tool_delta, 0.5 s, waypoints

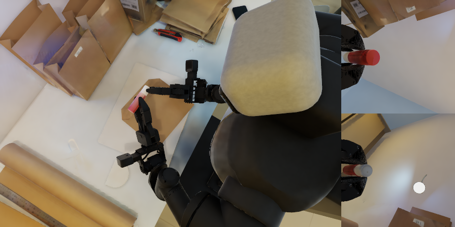R -83 707 294, -84 -51 -18, -54 76 36, 24. L -112 703 256, -20 -51 84, 56 -76 -33, 27. Camera 949, 0 96 28, 100 0 0

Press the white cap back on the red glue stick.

R498497494501498502476 L496503496500498498473
